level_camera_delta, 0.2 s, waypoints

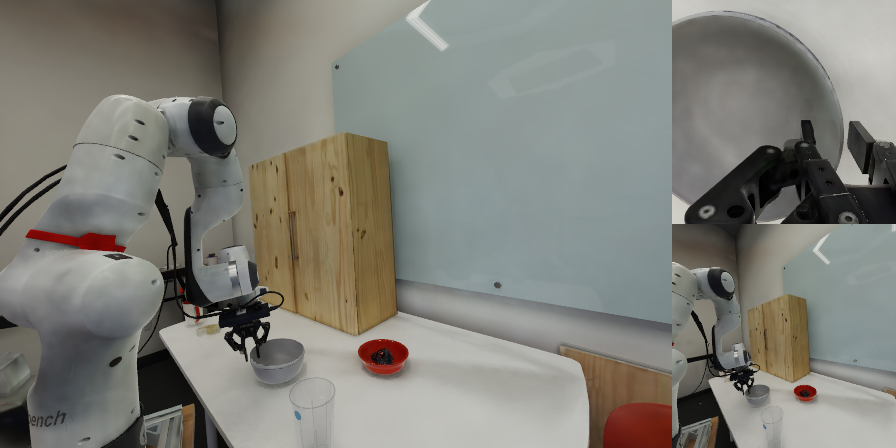R -287 430 823, 8 99 6, -96 10 -28, 31. Camera 511, 0 5 100, 100 6 0

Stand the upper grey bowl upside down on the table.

R500500500499501501469
